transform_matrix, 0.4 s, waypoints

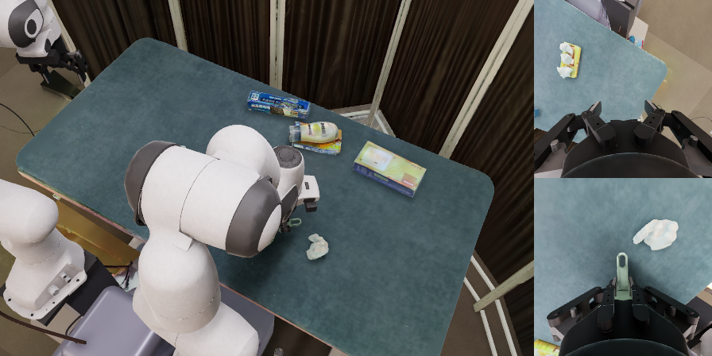R 387 -235 66, 2 1 -100, -79 -61 -2, 21. L 386 443 282, 0 1 -100, -48 88 1, 84. Camera -131 -466 1179, 47 25 -84, 48 -88 1
right matrix: 0.609 -0.793 0.020 0.387 -0.793 -0.609 0.014 -0.235 0.001 -0.024 -1.000 0.066; gripper: 0.021
left matrix: -0.875 -0.484 0.000 0.386 -0.484 0.875 0.006 0.443 -0.003 0.006 -1.000 0.282; gripper: 0.084

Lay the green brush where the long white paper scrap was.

right matrix: 0.667 -0.745 -0.008 0.416 -0.745 -0.667 0.002 -0.247 -0.007 0.005 -1.000 0.042; gripper: 0.000
left matrix: -0.875 -0.484 0.000 0.386 -0.484 0.875 0.006 0.443 -0.003 0.005 -1.000 0.282; gripper: 0.085
